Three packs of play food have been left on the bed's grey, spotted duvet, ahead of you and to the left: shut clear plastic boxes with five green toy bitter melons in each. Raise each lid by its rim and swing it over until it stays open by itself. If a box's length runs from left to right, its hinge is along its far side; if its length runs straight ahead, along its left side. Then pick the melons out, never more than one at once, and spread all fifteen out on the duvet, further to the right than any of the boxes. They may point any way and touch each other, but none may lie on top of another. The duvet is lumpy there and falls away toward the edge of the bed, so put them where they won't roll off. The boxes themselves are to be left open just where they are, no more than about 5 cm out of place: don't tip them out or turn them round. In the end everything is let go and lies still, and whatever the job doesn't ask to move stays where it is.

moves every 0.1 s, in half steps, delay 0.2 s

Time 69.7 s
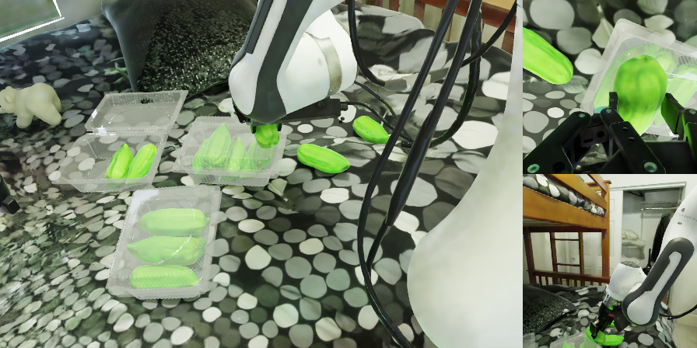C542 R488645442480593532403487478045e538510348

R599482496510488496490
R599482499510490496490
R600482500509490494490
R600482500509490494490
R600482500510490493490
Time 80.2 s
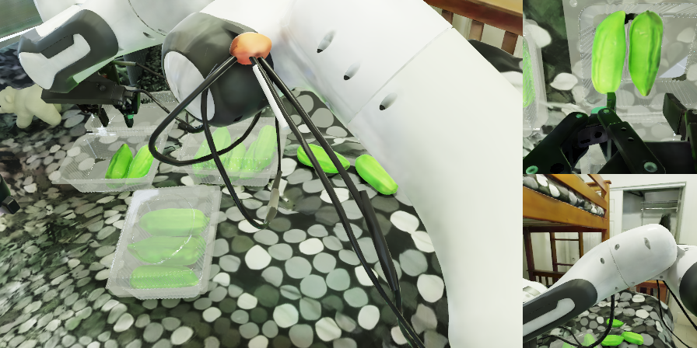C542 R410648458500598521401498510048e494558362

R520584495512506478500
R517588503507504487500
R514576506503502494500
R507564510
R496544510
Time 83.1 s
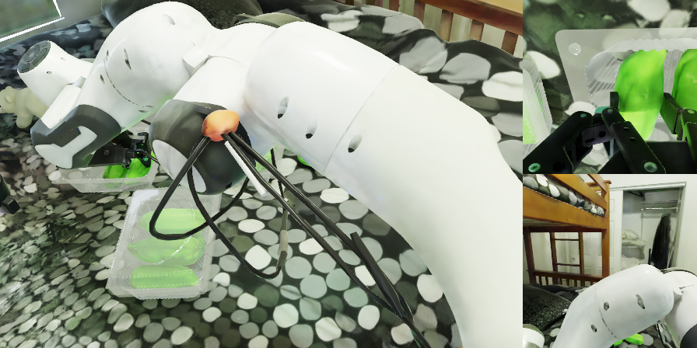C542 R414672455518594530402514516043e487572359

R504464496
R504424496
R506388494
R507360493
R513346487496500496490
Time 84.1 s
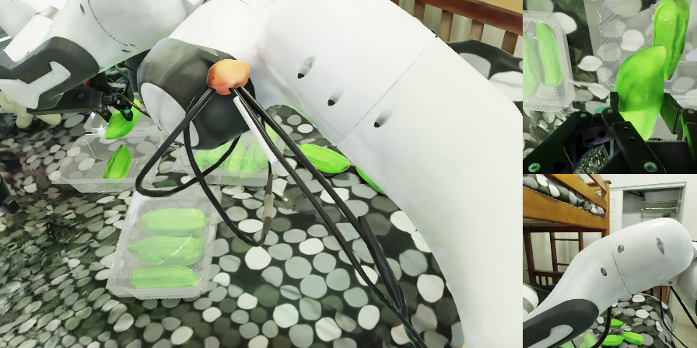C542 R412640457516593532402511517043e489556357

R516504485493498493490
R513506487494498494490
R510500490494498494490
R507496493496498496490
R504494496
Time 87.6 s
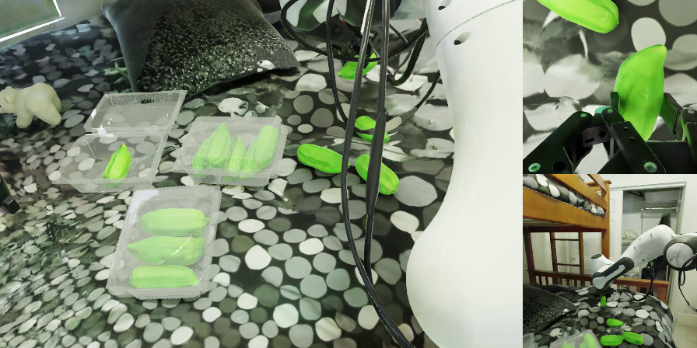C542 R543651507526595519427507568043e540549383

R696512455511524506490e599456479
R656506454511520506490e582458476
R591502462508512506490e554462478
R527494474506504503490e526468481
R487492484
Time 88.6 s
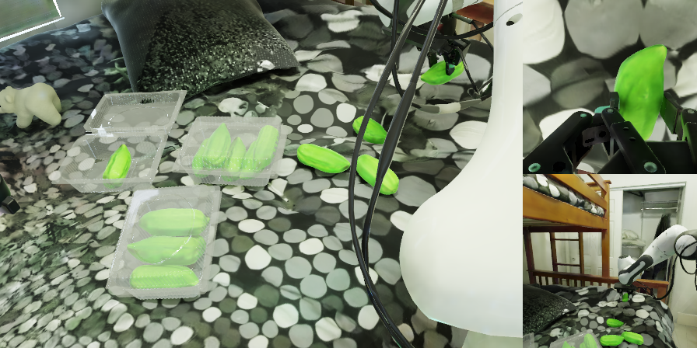C542 R586655501525595518439501580043e560545381

R493500487
R497504489
R502506493
R503504497
R503502503
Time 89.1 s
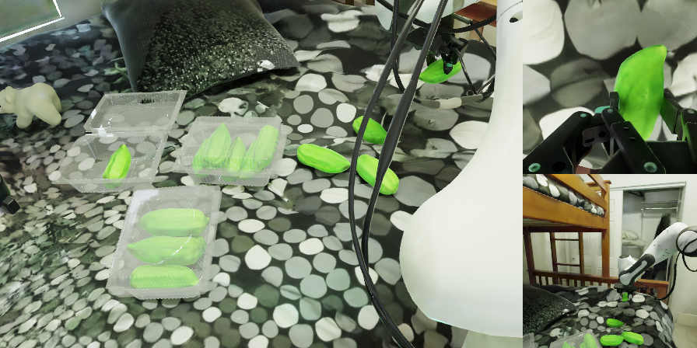C542 R585654500526595520439500579043e560543380

R501500504
R500500506
R500500506
R500500506
R501500504
R501500504
R501500504
R501500504
R501516504
R501534504
R501552504
R501566507
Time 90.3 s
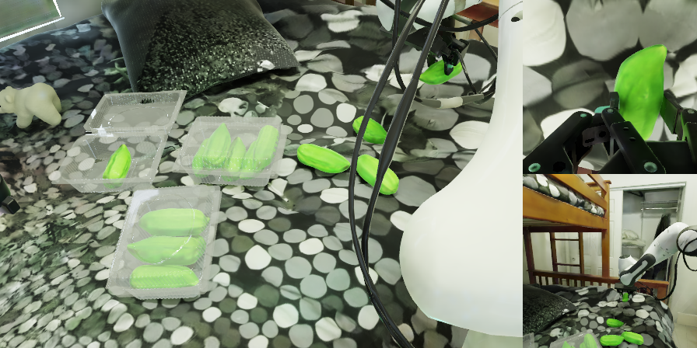C542 R585655499525595520439500579043e560543380

R503566509
R504558510
R507544513
R507532513
R507520513
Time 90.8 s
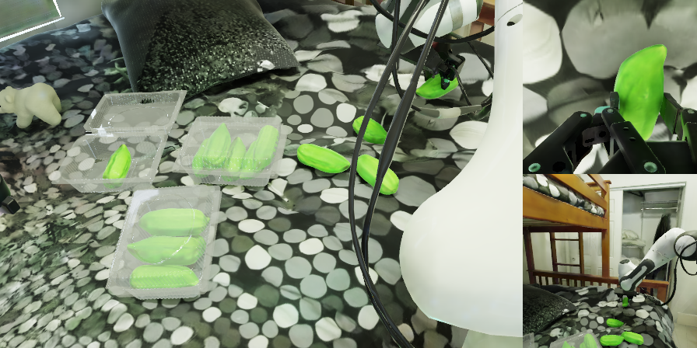C542 R584664498524595519439500579043e560547382

R508514511
R507510510
R507510510
R507510507500502497514
R507512507500502497511
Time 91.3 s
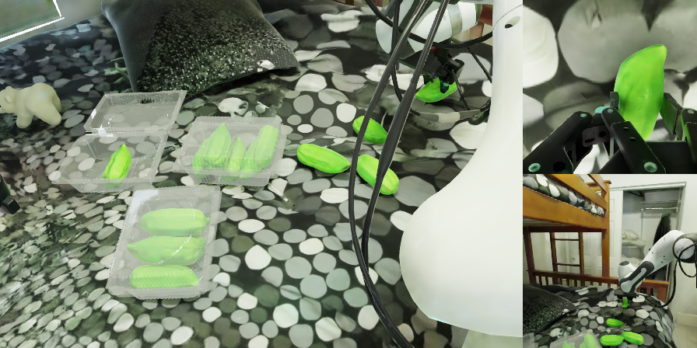C542 R584666499524595519439500579043e560549383

R506510506500500497511
R501508504500500497505
R499504504
hold
hold
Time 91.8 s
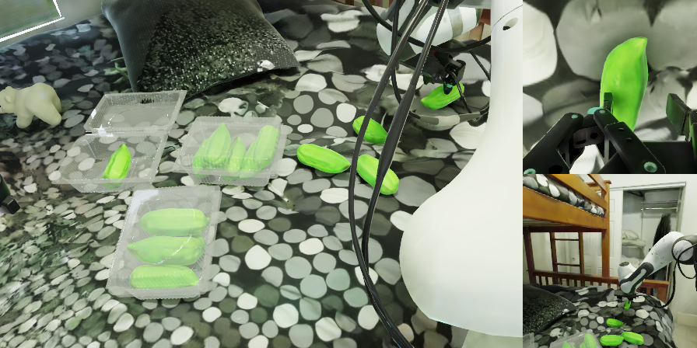C542 R585667500525595519439500579054e561550383

hold
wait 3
R500470497
R500440497
R500412494499500501516
R499390490499500501516
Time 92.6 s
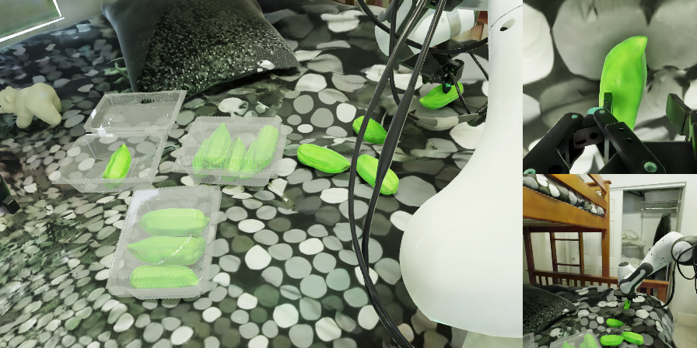C542 R585666501526594520439500579054e560550383

R497412483496500501514
R493442476493500504505
R491474470491498506500
R489492469491498506500
R489496469491498506500
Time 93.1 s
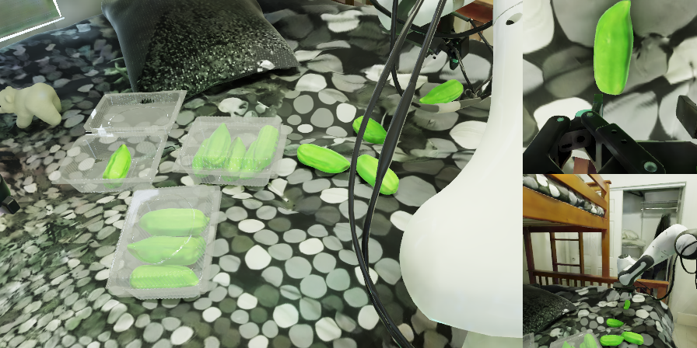C542 R586653504528593523440498580071e559545381

R491494470493498504500
R492490477494498506500
R495488483496498504500
R497490489
R500494494
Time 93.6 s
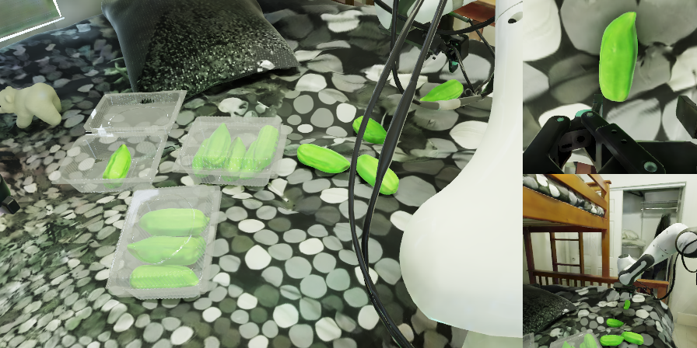C542 R585653501526594520440500580071e559543380

hold
R501504501
R500506503
R501504504
R501502507
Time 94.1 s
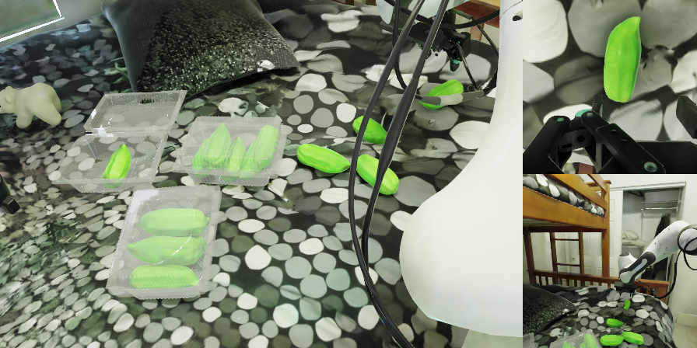C542 R585652499525595519440500580071e559541379

R501502507
R501502507
R501502507
R501502507
R483502511501498499500e493506504
R430500526501490501500e474510508
R352496543501480504500e446518513
R260494557504468507500e412526519
R301496545503476506500e423524516
R248496539503468506500e405532514
R194494524501460507500e385538508
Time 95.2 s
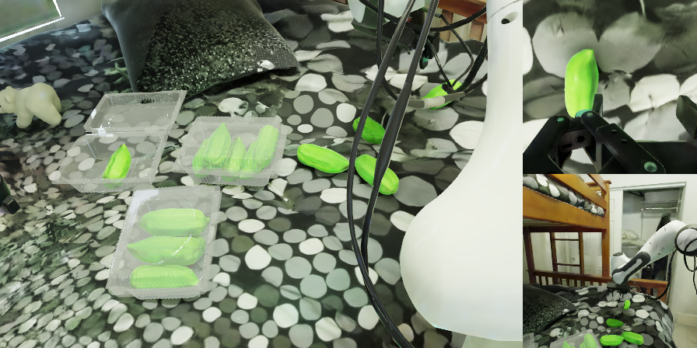C542 R563651504520595523432497573071e553542380

R265496516500468506500e409534507
R200494493498462507500e385540500
R150490464500454508500e367546487
R235494471500464506500e397540489
R187492433500458506500e382544476
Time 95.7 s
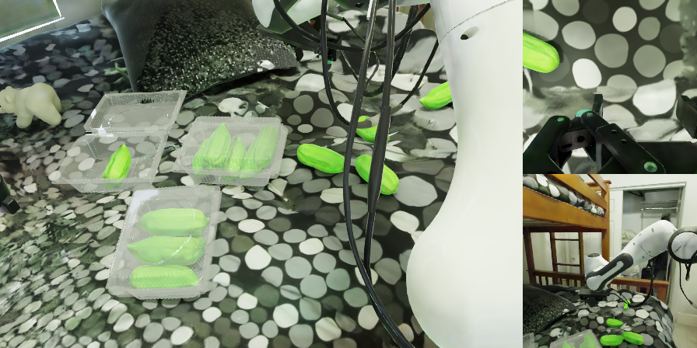C542 R507649505506596527417490555071e534545380

R166490398498452507500e375548463
R254494421500464506500e406542472
R233492389498462507500e399544459
R239490369498460507500e400544452
R315494407499470504500e427538465
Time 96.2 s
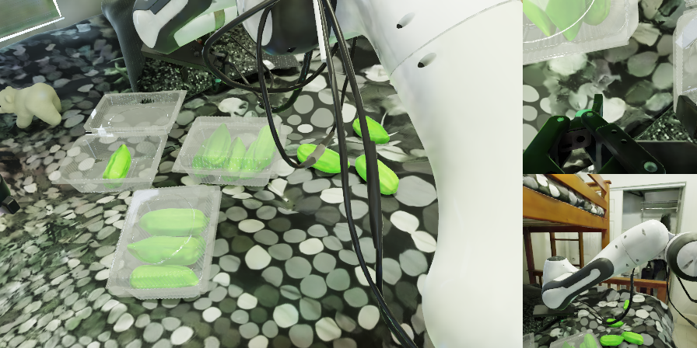C542 R445646487491596525406484530071e512550373

R319494394499470504500e428538461
R349496404500474503500e440536464
R385498425501478501500e452530471
R431502458501488499500e469526483
R473504490501494499500
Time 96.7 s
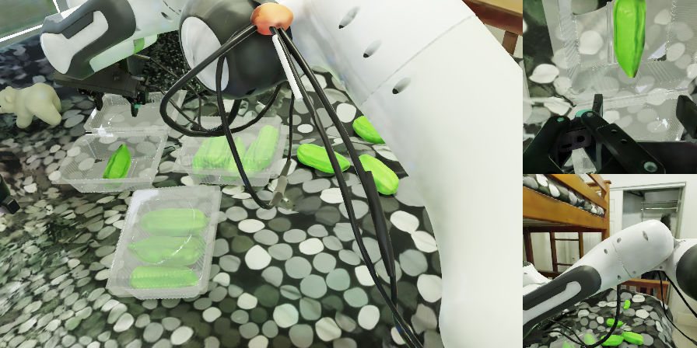C542 R406644463481596520403478510071e499554366

R500504511
R508504517
R507504513
R503504509
R499504504
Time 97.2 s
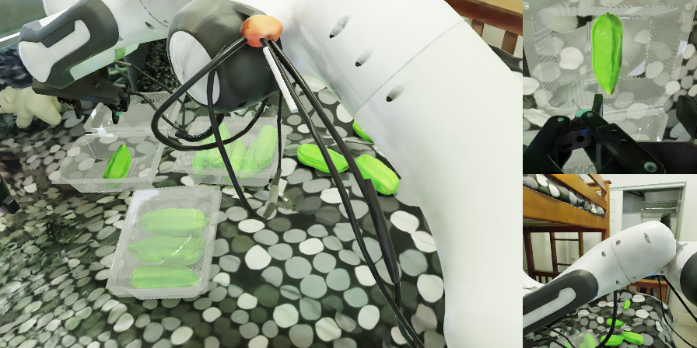C542 R400643459479596519403478506071e496555364

R497504503
hold
hold
hold
hold
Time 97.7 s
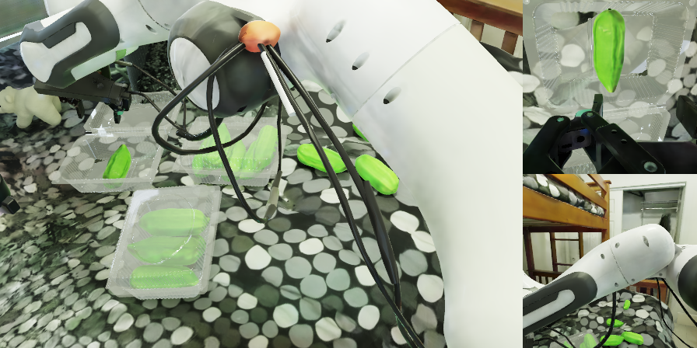C542 R400644460480596519403478506071e496557364

hold
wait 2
R507522493499500499492
R510546487497500500492
R514568483496500499494
R517580480
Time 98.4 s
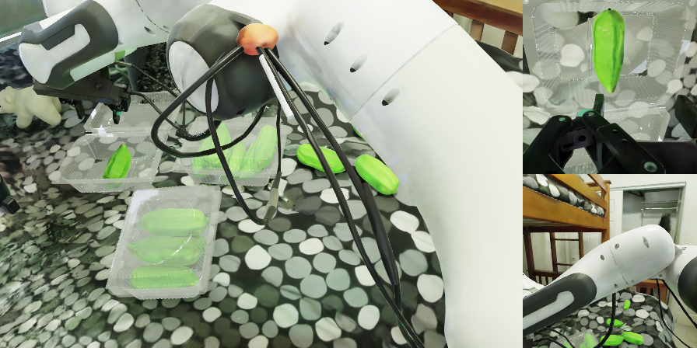C542 R400645459480596519402479506066e495557364

R512582483499500501500
R509580486499500504500
R502578490
R496576493
R489576497503498506500
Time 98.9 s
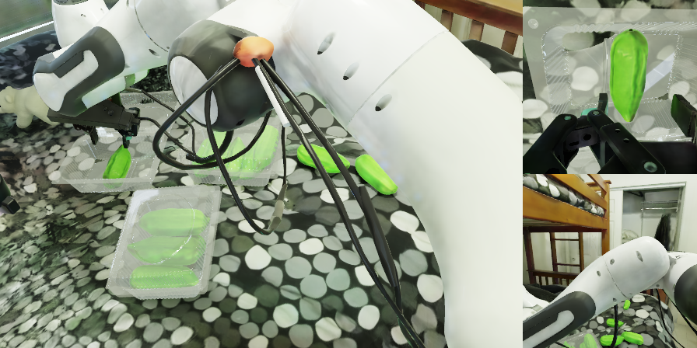C542 R403659456483597516402482507063e494562365

R482576501503498506500
R476566504503498506500
R472556508504500507500
R473540510504500507500
R477530511504500507500
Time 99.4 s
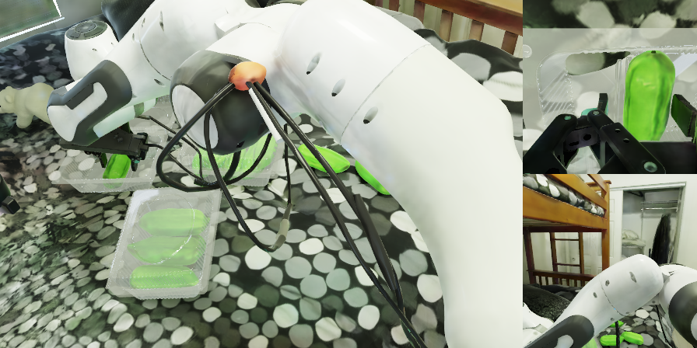C542 R403674454484598514402483507063e493569366

R481516512504500507500
R483506511504500507500
R486500508504500507500
R487498507503500506500
R489500505503500506500
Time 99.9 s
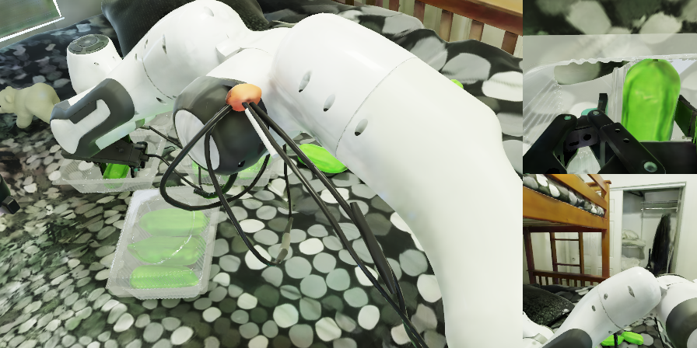C542 R401679454483597515402482506063e492576366

R489500505503500506500
R490502504
R494502503
hold
hold
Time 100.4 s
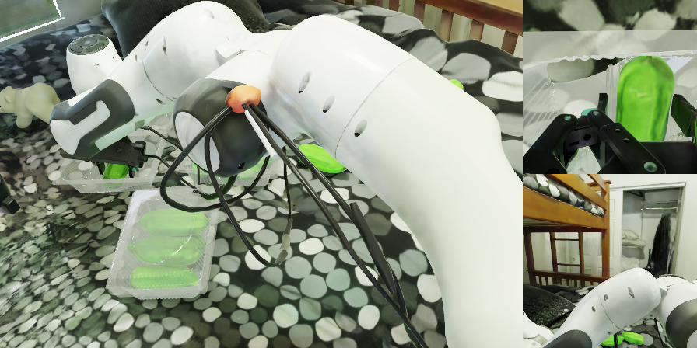C542 R400678455481597516402480506063e492576366

R501500501500502500460
R503500500500500500460
R503500500500500500460
R503500500500500500460
R503500500499500499460
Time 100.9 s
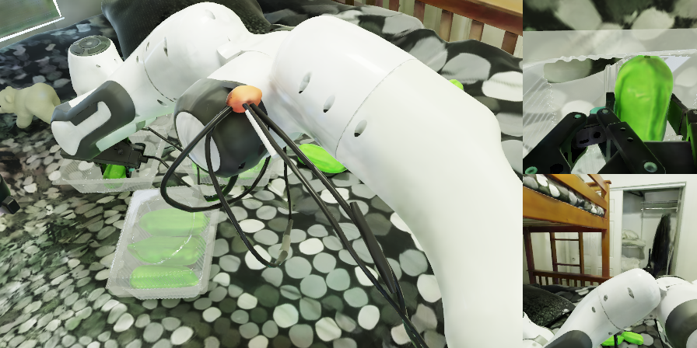C542 R399678455480597516402479506049e493577366

R503500500499500499460
R503500500501500499460
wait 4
R503494500
R503490503
R503476503
R503464503
R503424503
R506388500
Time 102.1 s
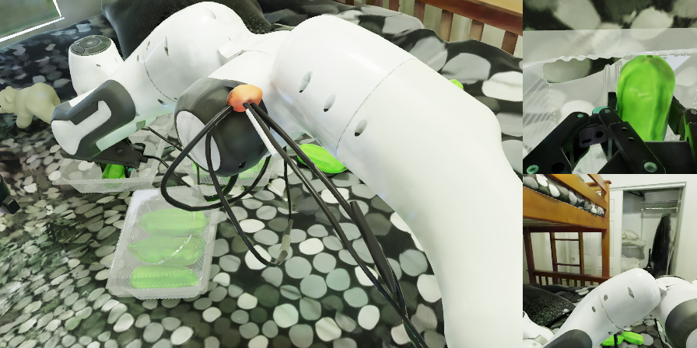C542 R399678456480597516403479506047e493576366

R509362494
R516348487494500494490
R521348482493500493490
R524352479493500493490
R524400476493500493490
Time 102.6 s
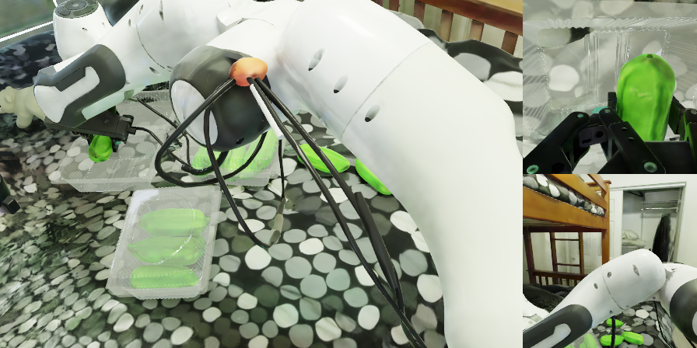C542 R397661458477596519403476505047e493568365

R524446476493500493490
R523484478493500493490
R520502480494500494490
R517504483494500494490
R514496486496500496490
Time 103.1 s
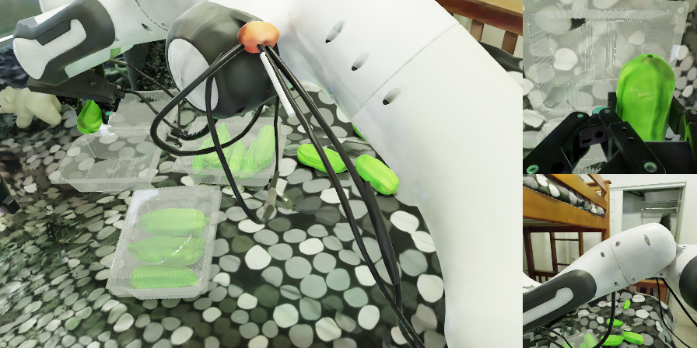C542 R398643458478596518403477506047e495556364

R511490489
R510488490
R507490493
R504496496
hold
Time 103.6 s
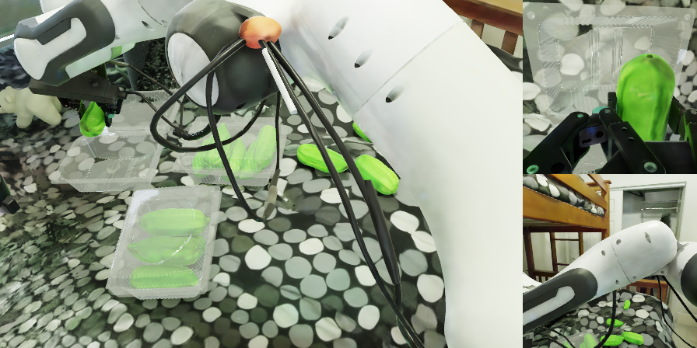C542 R399643456480597516402479506047e496555363

R499504501
R497504503
R497502503
R497502503
R497502503
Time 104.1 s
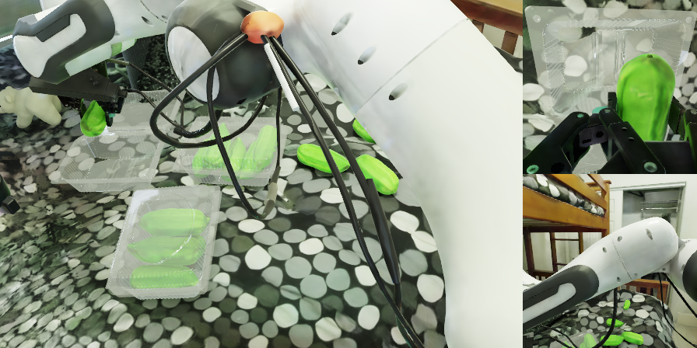C542 R400642455481597516402480506047e496554363

R497502503
R497502503
R497502503
R507502510e503502503
R538504527501500499490e514492509
R587508552501496496490e531478517
R646510576503494492490e555458525
R705510591503492489490e577434528
R756506591502490487490e597414525
R796504575500488486490e614398517
R717498537499490490490e586414503
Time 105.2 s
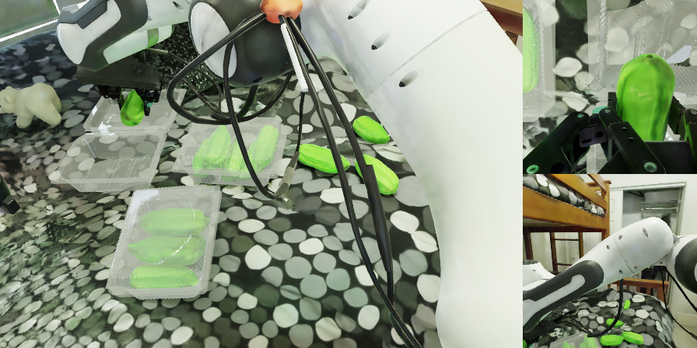C542 R422646468485598516401485504047e504550368

R733498513499488490490e591408490
R753502488499486490490e598402477
R797506468496484490490e614392468
R731502465499488493490e588414467
R740498445497490494490e591412456
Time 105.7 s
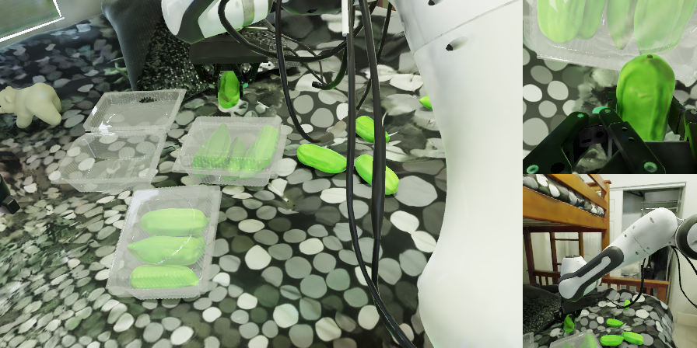C542 R472649479493599512400493498047e522538371

R736498419497488494490e587412443
R750502393496486496490e590412432
R682496412499490499490e566430442
R670494405499492499490e560434439
R647494399500492500490e552440436
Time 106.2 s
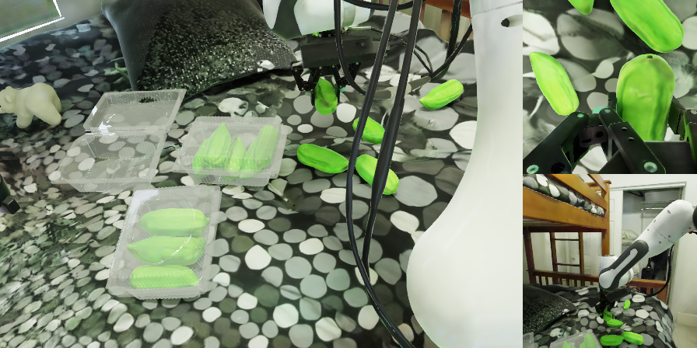C542 R522652470499600506400499491047e540525366

R639496396500492500490e546444436
R619494407501494501490e539452440
R582490432e525464451
R539484465506498503490e513474465
R510484490508500503490
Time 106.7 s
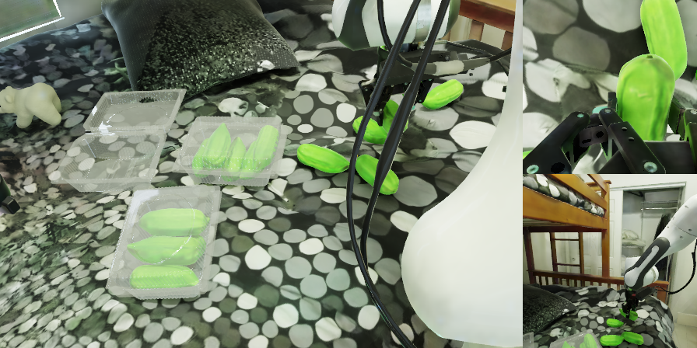C542 R549654453500600501401500487047e550517359

R497484503508500503490
R496486510508500503490
R497488511508500503490
R498488513507500502490
R498488510506502503490
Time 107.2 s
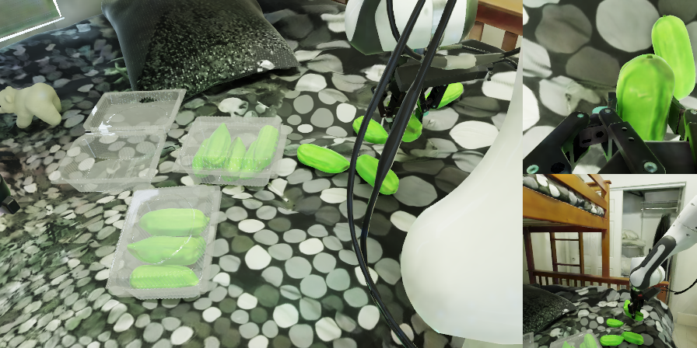C542 R554654447500600501401500485047e551514355

R500492506
R500494503
hold
hold
hold
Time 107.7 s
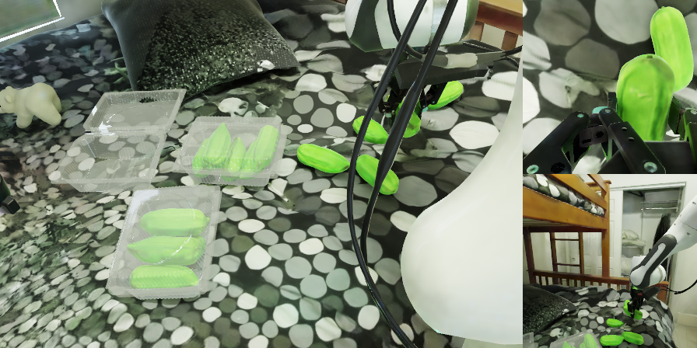C542 R554652448499600504401500486047e551514354

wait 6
R499522501
R500542503
R500562503
R500578503
R500584506
R501584507
R500578508
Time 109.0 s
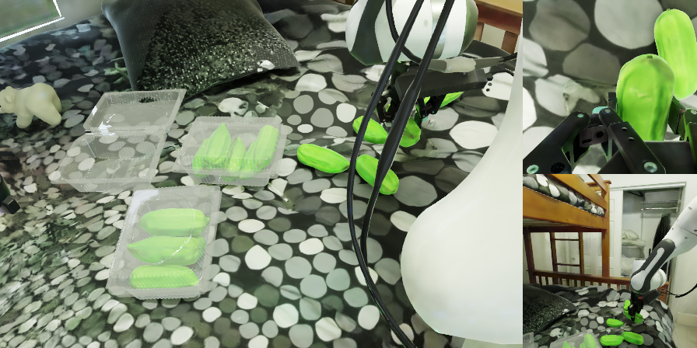C542 R554659447499600505401500486047e551516357

R500574511
R500564514
R500556517
R500544520
R500536520
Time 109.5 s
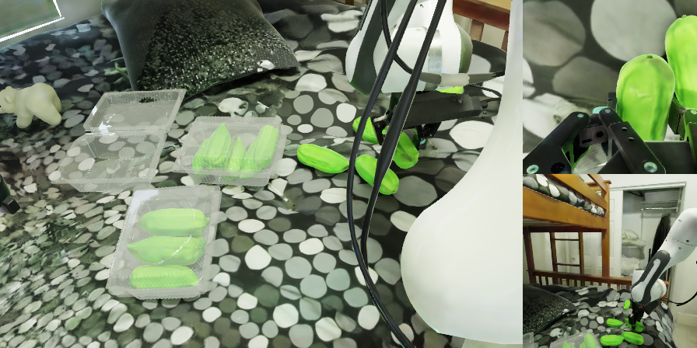C542 R554670446499600504401500486047e552521364

R498526518
R498518518
R498514516
R498512516
R498512516500498500514
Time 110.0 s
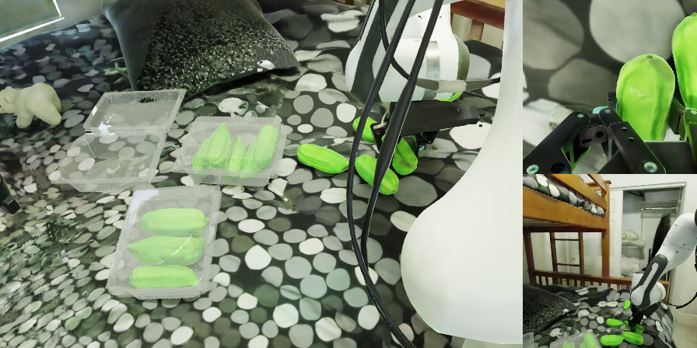C542 R554675447499600504401500486047e552524367

R498512513500498500511
R498512513500500500511
R498510507500500500505
R499506504
hold
